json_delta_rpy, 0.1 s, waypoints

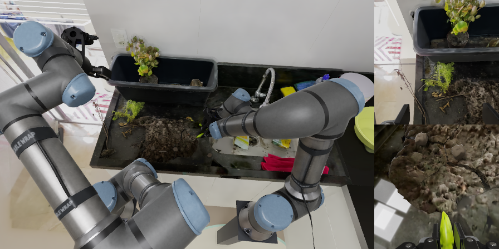R 411 -57 19, -23 53 -82, 92 40 0, 23. L 372 359 443, 50 2 -86, -2 -100 -3, 87. Camera -159 -3 993, 54 3 -84, 7 -100 1

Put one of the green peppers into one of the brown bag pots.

{"right": {"position": {"x": -0.2, "y": 0.1, "z": -1.6}, "rotation": {"roll": -0.2, "pitch": 0.3, "yaw": -0.1}, "grip": 0.17}}
